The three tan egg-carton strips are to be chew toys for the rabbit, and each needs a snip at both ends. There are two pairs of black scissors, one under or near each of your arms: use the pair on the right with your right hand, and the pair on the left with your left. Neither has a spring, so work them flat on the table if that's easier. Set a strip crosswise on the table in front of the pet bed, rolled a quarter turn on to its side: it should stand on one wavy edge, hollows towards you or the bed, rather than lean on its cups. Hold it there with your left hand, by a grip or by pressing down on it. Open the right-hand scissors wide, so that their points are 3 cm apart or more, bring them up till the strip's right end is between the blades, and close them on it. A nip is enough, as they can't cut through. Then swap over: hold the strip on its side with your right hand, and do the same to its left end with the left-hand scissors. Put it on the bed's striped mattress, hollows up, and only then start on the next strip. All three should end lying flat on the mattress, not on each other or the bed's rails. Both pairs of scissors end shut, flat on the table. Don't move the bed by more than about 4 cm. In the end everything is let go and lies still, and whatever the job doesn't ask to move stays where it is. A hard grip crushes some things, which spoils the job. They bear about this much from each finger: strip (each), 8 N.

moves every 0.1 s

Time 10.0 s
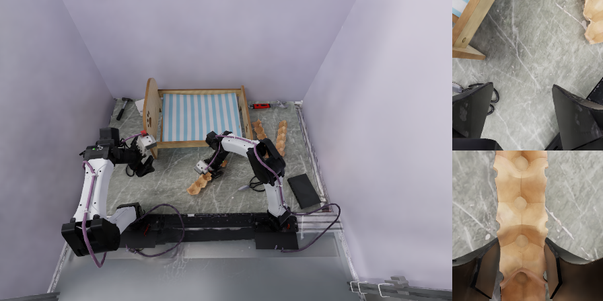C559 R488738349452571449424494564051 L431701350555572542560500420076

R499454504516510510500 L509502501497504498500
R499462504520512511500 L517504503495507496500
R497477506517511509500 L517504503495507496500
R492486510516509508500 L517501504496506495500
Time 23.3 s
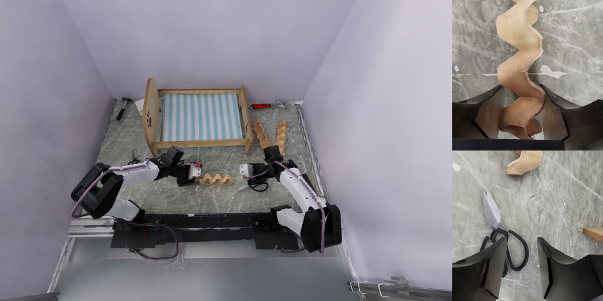C559 R539727349442580516486471595039 L476739346570571507500510401042

R514503484483491500500 L501508519510496502500
R512502484484492500500 L501503516509497502500
R514501489484494500500 L499502512507497502500
R513501490485496500500 L499503510506498502500
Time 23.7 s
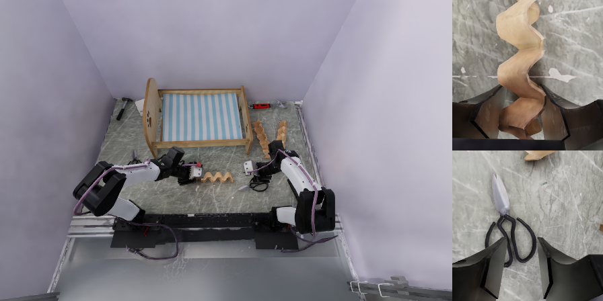C559 R545730349444583501481486597039 L476740348571570512501515401042

R508499488489496501500 L498503509505498503500
R506498487490496502500 L498503508504498503500
R505498488490497501500 L498503506502498503500
R506499490489498501500 L497504503
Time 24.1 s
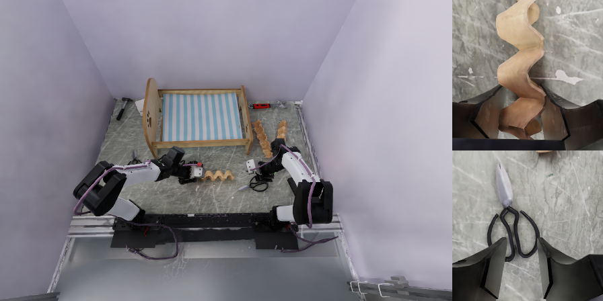C559 R548730349445583496480491597039 L477740350570569515502519402042

R506499491489498501500 L497504502
R508499490489498500500 L497504500
R506498490491498500500 L497503499
R504497489492498500500 L497504499
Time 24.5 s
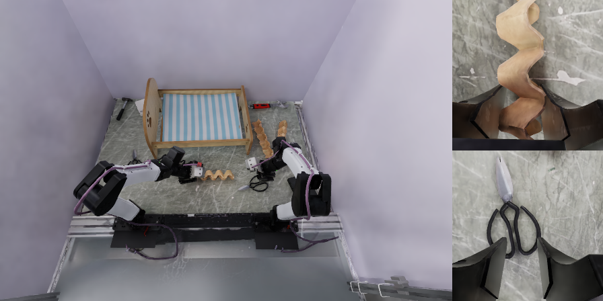C559 R550731350445583491479497598039 L477740351570569516503520402042

R502497488493499501500 L497503499
R502496488494499501500 L497503499
R501497489494499501500 L497503499
R501497489494499501500 L497503499
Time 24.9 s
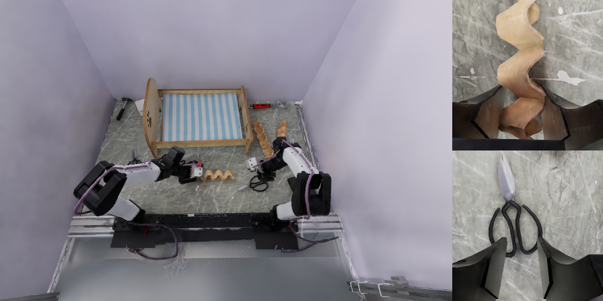C559 R550731349445583490478498598039 L477740351570569516503520402042

R500497490494499501500 L497503499
R500498491496500500500 L497503499
R499498493 L497503499
R499499496 L497503499
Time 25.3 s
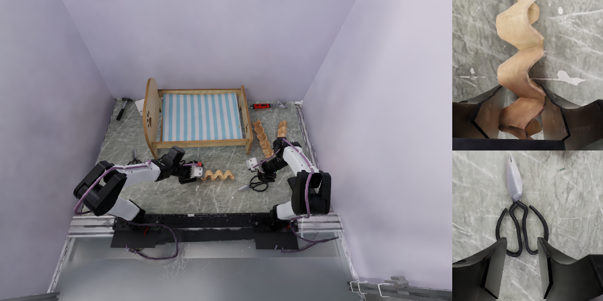C559 R550731347445582486478502598039 L477740351570569516503520402042

R499499498 L497503499
L497503499
L497503499
L497503499
R500502500500496500500 L497503499
R501504499500491500500 L497503499
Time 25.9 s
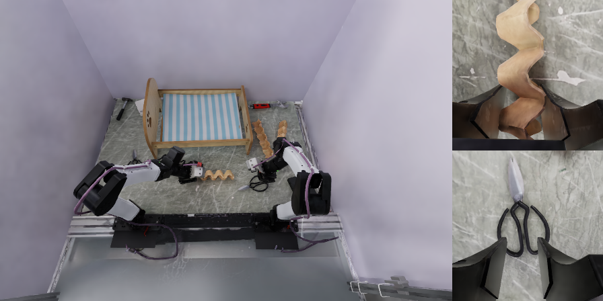C559 R550730346445582486477502597039 L477740351570569516503520402042

R501512499500490500500 L497503499
R502519499500491500500 L497503499
R502522500500492500500 L497503499
R502523500500494499500 L497503499
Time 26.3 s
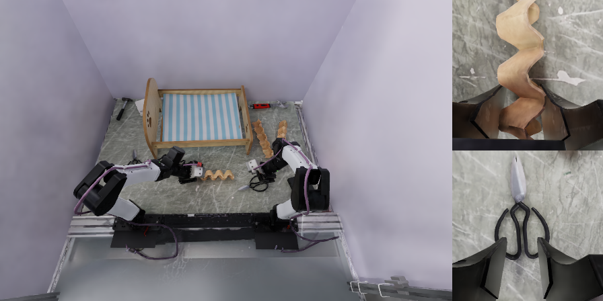C559 R550733347445582482470501596039 L477740351570569516503520402042

R502523498500496499500 L497503499
R502522498500497499500 L497503499
R502520498 L497503499
R502519499 L497503499
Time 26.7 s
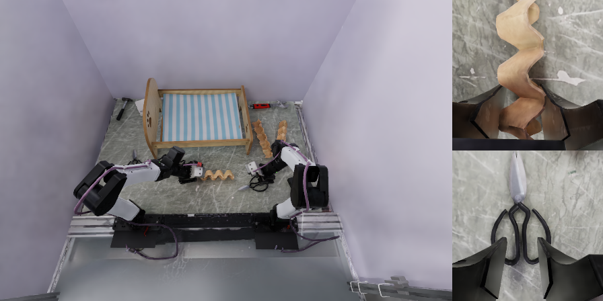C559 R550737347445582482469501595039 L477740351570569516503520402042

R502519498 L497503499
R502518497 L497503499
R502515497 L497503499
R502512497 L497503499
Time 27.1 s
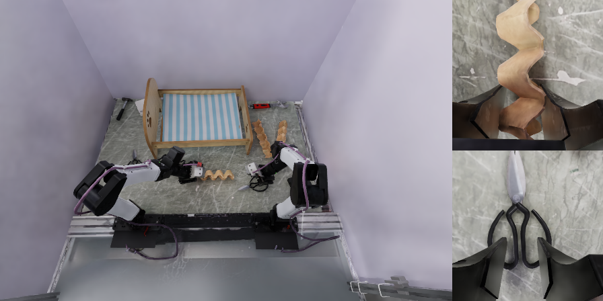C559 R550739347445582482469500595039 L477740351570569516503520402042

R502511497 L497503499
R502510495 L497503499
R502510495 L497503499
R502508495 L497503499
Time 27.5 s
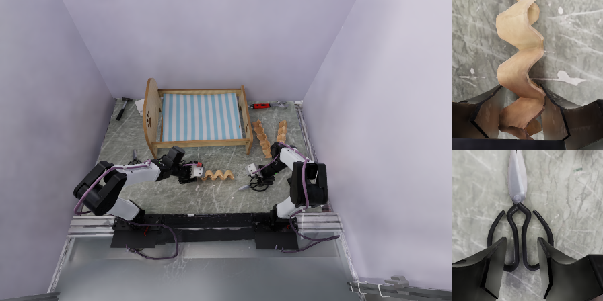C559 R550741346446582481468501595039 L477740351570569516503520402042

R501505498 L497503499
R501502500 L497503499
L497503499
L497503499
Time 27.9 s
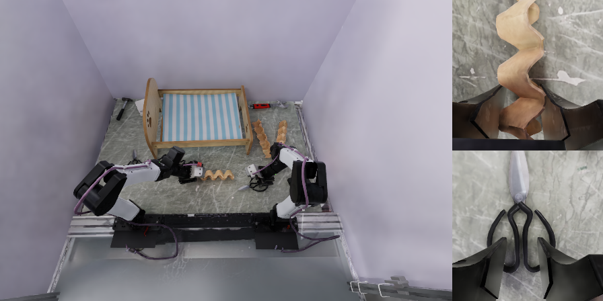C559 R551742346446582480467501594039 L477740351570569516503520402042

L497503499
L497503499
L497503499
R499501499 L497503499
R499503499 L497503499
R500505499 L497503499
R500506500 L497503499
R500504501 L497503499
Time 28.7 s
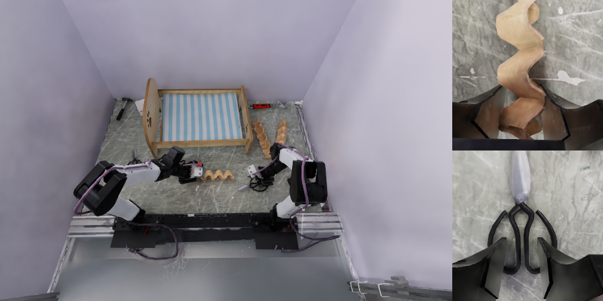C559 R551742346446582480467502594039 L477740351570569516503520402042

R500504501 L497503499
R500504501 L497503499
R500504501 L497503499
R499504501 L497503499
R500504501 L497503499
R500504501 L497503499
R500504500 L497503499
R500504500 L497503499
R500504499 L497503499
R500504499 L497503499
R499504499 L497503499
R499504499 L497503499
R500501499 L497503499
R500498500 L497503499
L497503499
L497503499
R500499501500501500494 L497503499
R500499501500501500494 L497503499
R500498500500501500488 L497503499
R500498499499500500488 L497503499
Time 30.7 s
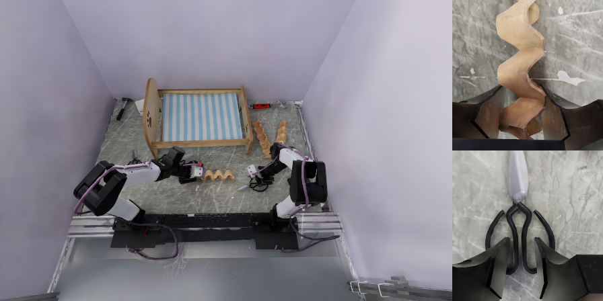C559 R551742346446582481467501594032 L477740351570569516503520402042

R500498498499500500488 L497503499
R500498498499500500488 L497503499
R500498498499500500488 L497503499
R500498498499500500490 L497503499
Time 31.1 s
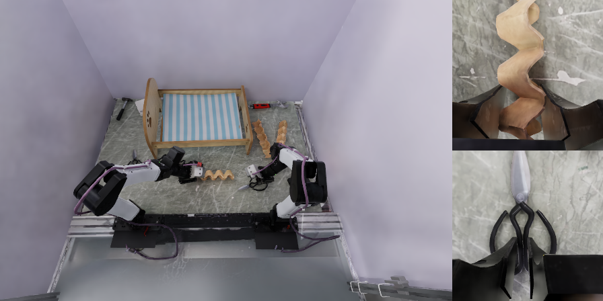C559 R551742346446582480467501594012 L477740351570569516503520402042

R500499499499500500494 L497503499
L497503499
L497503499
L497503499
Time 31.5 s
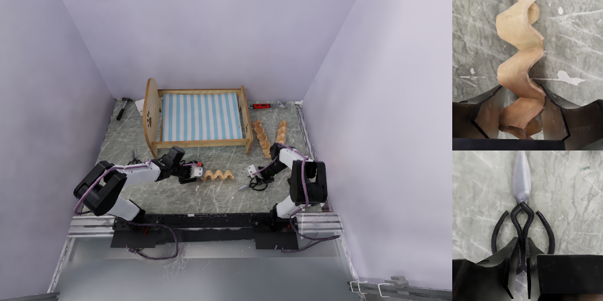C559 R551742346446582480467502594010 L477740351570569516503520402042

R500493500500503500500 L497503499
R500488500500506500500 L497503499
R501488499501514500500 L497503499
R501489499502520500500 L497503499
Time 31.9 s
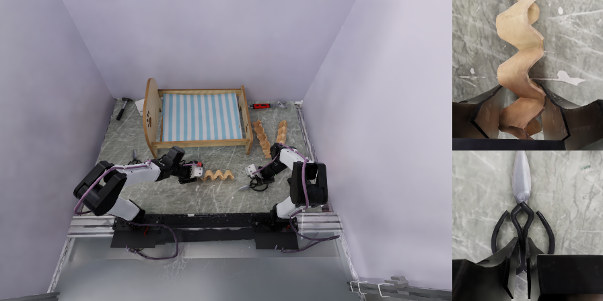C559 R551741345446582481472503596010 L477740351570569516503520402042

R502492497502526500500 L497503499
R501497496501530501500 L497503499
R501498499502532502500 L497503499
R500498502503532503500 L497503499
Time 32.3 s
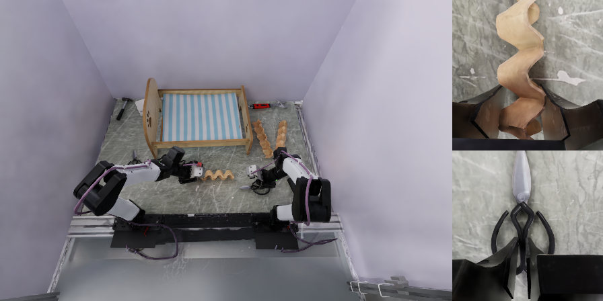C559 R553740341446584494497505600010 L477740351570569516503520402042

R500497505504532503500 L497503499
R499497506504532503500 L497503499
R499498506503529503500 L497503499
R500498508503526503500 L497503499
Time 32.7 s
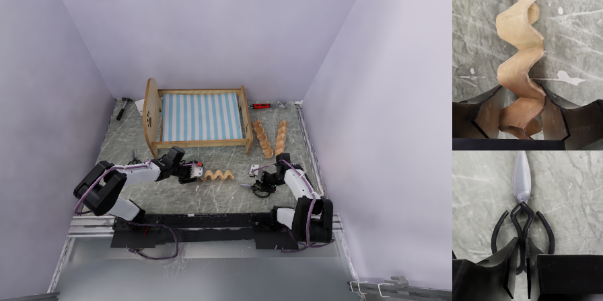C559 R553740338446584510524504597010 L477740351570569516503520402042

R500498510503518502500 L497503499
R500499511504511501500 L497503499
R500504511504507501500 L497503499
R500509511505504501500 L497503499
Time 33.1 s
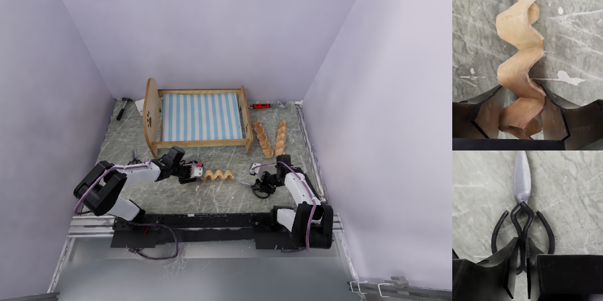C559 R553740338447583514534506594010 L477740351570569516503520402042

R500508511506503500500 L497503499
R500505512506502500500 L497503499
R500501513506502500521 L497503499
R500500513506501500521 L497503499
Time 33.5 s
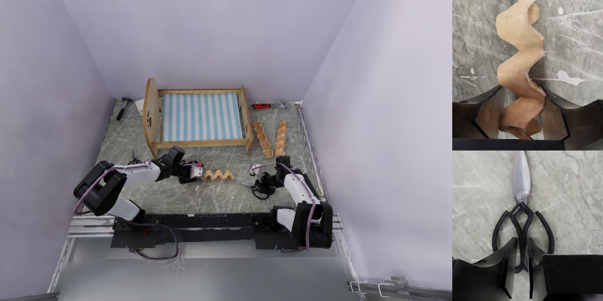C559 R553742338447584515536506593021 L477740351570569516503520402042

R500500511505501500517 L497503499
R500500510505501500500 L497503499
R501500509504501500500 L497503499
R500501506503501500500 L497503499
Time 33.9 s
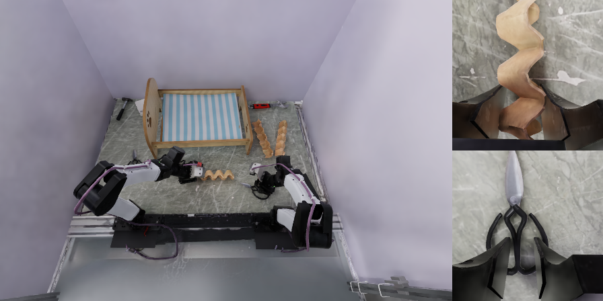C559 R553742340447583518536503593030 L477740351570569516503520402042

R500500504 L497503499
R500487501 L497503499
R500473501 L497503499
R501463501503500505500 L497503499
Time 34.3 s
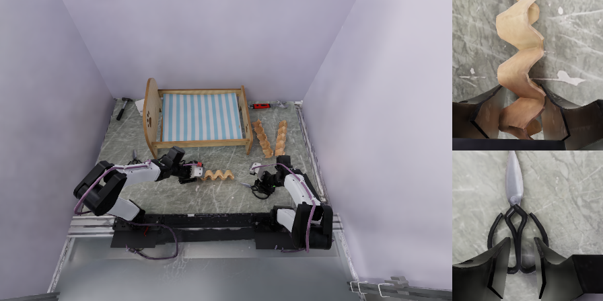C559 R554740341447583519537502593030 L477740351570569516503520402042

R501457502505500510500 L497503499
R500467498505499514500 L497503499
R497476494505497517500 L497503499
R493483495504494514500 L497503499
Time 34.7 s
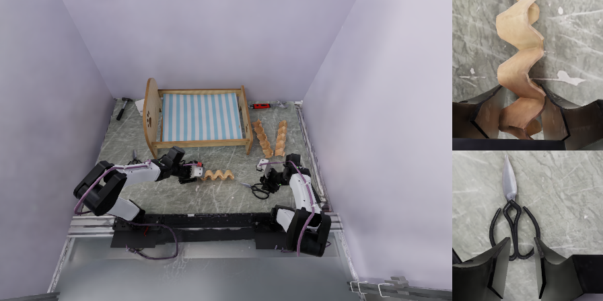C559 R556733341441577525542502591030 L477740351570569516503520402042

R491485497504494510500 L497504499
R490487499503494506500 L497503499
R492488500503495505500 L497503499
R494489501503496504500 L497503499
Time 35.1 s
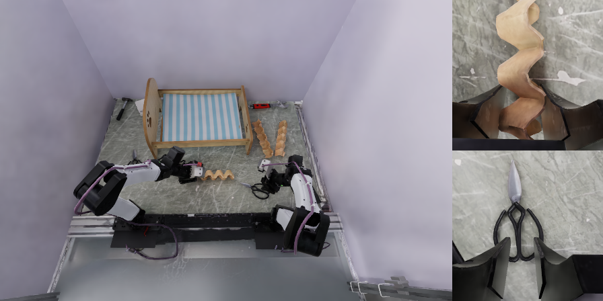C559 R555732341437574524539503592030 L477740351570569516503520402042

R495489501503497504500 L497503499
R495490502502497503500 L497503499
R497493502502498502500 L497503499
R499496501 L497503499
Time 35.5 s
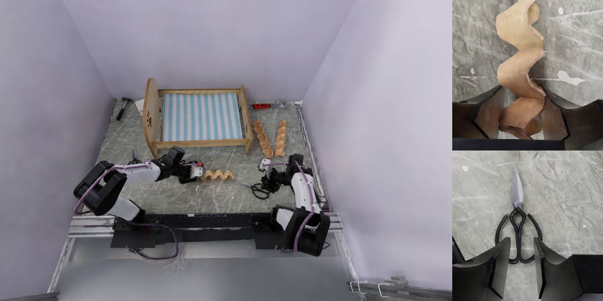C559 R554729341434571524537502593030 L477740351570569516503520402042

L497503499
L497503499
L497503499
L497503498
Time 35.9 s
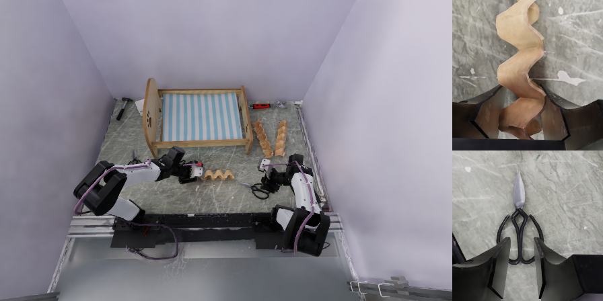C559 R553729341434571524536502593030 L477740351570569516503520402042

L497503499
R498508499 L497503499
R495515496 L497503499
R495522496 L497503499
R496527495 L497503499
R497525497 L497503498
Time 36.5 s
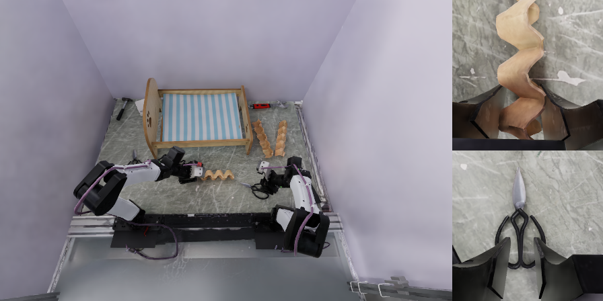C559 R553733340434571525536501593030 L477740351570569516503520402042

R498520499 L497503499
R498518498 L497503499
R498517497 L497503499
R498518495 L497503499
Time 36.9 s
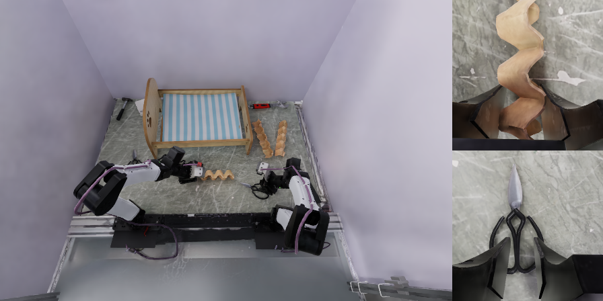C559 R553736341434571526536500593030 L477740351570569516503520402042

R498519495 L497503498
R497519494 L497503499
R498517495 L497503499
R498514495 L497503498
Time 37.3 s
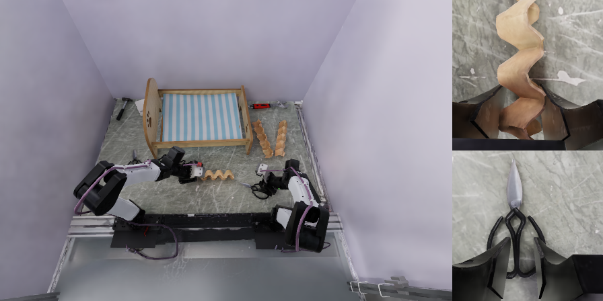C559 R553739341434571526536500593030 L477740351570569516503520402042

R498511495 L497503498
R497509494 L497503499
R497509493 L497503499
R497509492497500500500 L497503499
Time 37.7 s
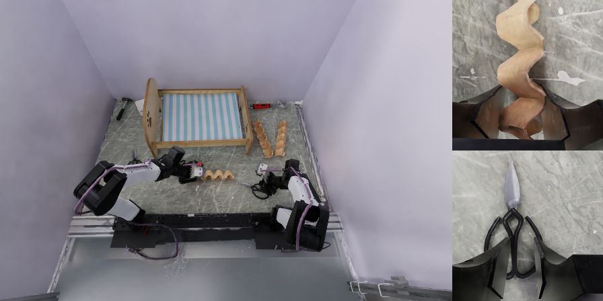C559 R553740342434570526536499593030 L477740351570569516503520402042

R497509492497500500500 L497503499
R498508493497500500500 L497503499
R499504497 L497503499
R500502499 L497503499
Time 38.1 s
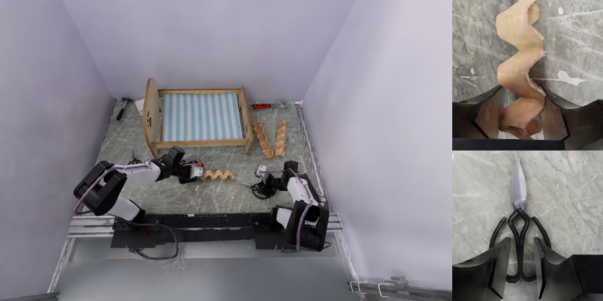C559 R552741340434571525536501593030 L477740351570569516503520402042

L497503499
R501502499 L497503498
L497503499
L497503499
L497503499
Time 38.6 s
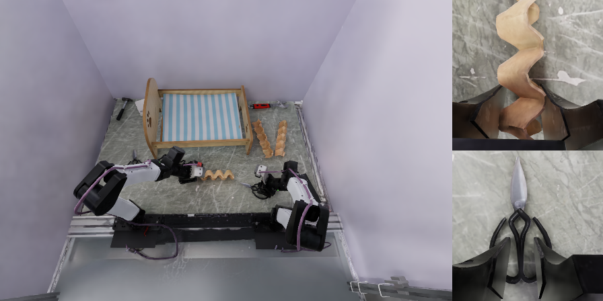C559 R552742340434571524536502593030 L477740351570569516503520402042

R501501500500500499540 L497503499
R501500500500500499540 L497503499
R501500500500500499540 L497503498
R500500500500500500519 L497503498
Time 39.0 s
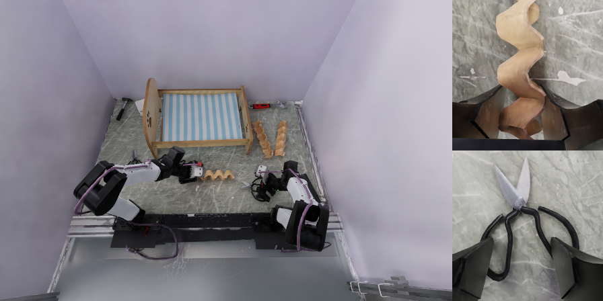C559 R552742340434571525536502593077 L477740351570569516503520402042

R500500500500500500514 L497503499
L497503499
L497503499
L497503499
L497503499
R497500501 L497503499
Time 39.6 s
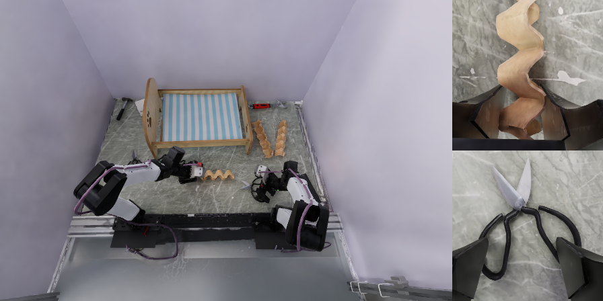C559 R552742340434571525536502593086 L477740351570569516503520402042

R494499502500502500500 L497503499
R491499503500503500500 L497503498
R490499503499505500500 L497503498
R491499505499506500500 L497503499
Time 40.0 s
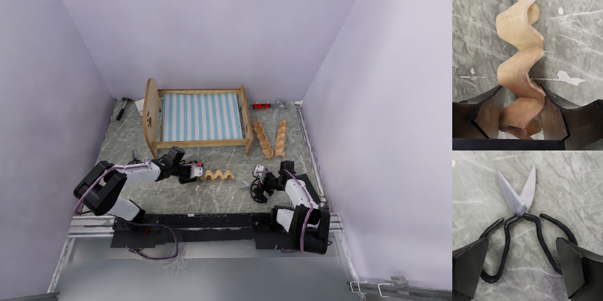C559 R549742340435572525536501593086 L477740351570569516503520402042

R492499506500507500500 L497503499
R495499506500506501500 L497503499
R494499505500506501500 L497503499
R494499506500506501500 L497503499
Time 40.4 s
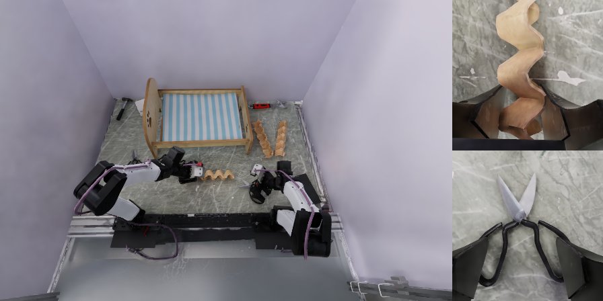C559 R547742341436572527540502592086 L477740351570569516503520402042

R494500505500505500500 L497503498
R497500504500504500500 L497503499
R499500504500503500500 L497503499
R500500503 L497503499
